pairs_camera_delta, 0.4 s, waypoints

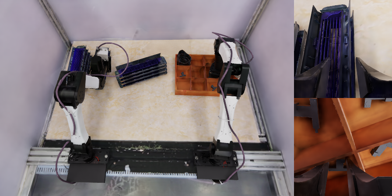R 390 -126 1109, 28 57 77, -44 79 -42, 30. L -259 -215 1161, -2 -69 73, 99 7 9, 44. Camera 956, -6 -48 -88

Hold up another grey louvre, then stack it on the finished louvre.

R: rotation rx=-0.1 ry=+0.0 rz=+0.0 grip=+1 | L: position x=+2 y=+1 z=+0 rotation rx=+0.0 ry=+0.3 rz=+0.8 grip=+1
